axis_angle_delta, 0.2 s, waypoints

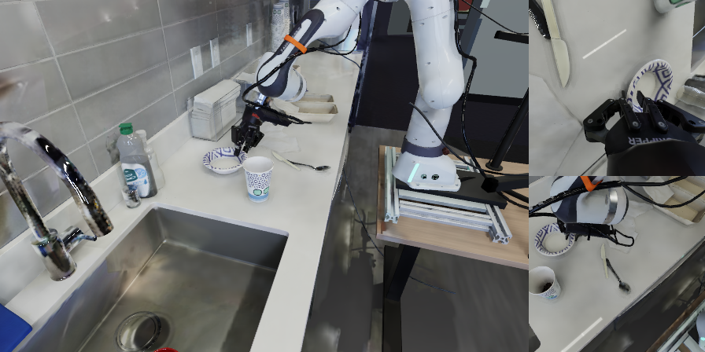R 587 192 205, 23 38 -89, 46 76 45, 32. Camera 214 1039 742, 26 -78 -57, -95 -32 0

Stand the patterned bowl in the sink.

position: 0.0 -0.2 -0.1; rotation: -0.86 0.23 0.45 0.4; gripper: 3.2
